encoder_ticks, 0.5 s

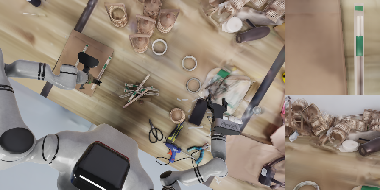R joints 1 122 -55 -96 -128 -66 127, 429 -332 197, 79 20 -58, 25 -97 1, 66. L joints -32 -68 158 109 125 56 -251, 190 266 74, -1 -2 -100, -1 -100 2, 9. Camera 295 20 961, -5 -3 -100, 50 -86 0
2054,3433,1424,955,592,1298,3488,66,1679,1275,3843,3289,3472,2680,-812,9

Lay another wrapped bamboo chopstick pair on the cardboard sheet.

2054,3433,1424,955,592,1298,3488,66,1767,1388,3814,3198,3336,2576,-564,0
